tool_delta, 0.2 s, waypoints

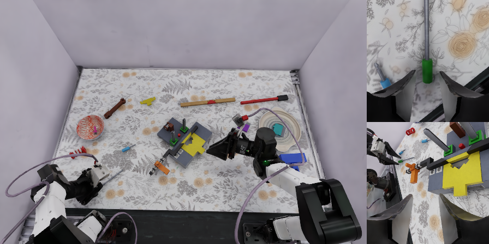R 102 772 287, -92 17 34, 36 71 61, 38. L -355 884 154, 34 88 32, 65 2 -76, 35. Camera 909, 0 89 46, 100 0 0

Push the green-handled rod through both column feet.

R500500500500500500499 L502500503499500499501
